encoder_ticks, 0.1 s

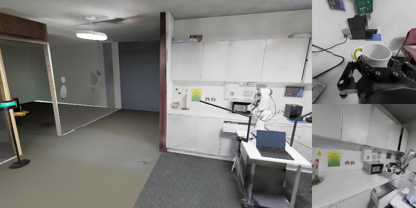R joints 6 -12 0 -159 -86 110 -28, 398 -180 111, 23 -92 -30, -97 -21 -10, 82. Camera -2714 901 913, 94 27 -23, 28 -96 0
2111,1915,2051,241,1065,3305,1724,82

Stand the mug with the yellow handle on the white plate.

2045,1936,1993,226,892,3341,1716,42
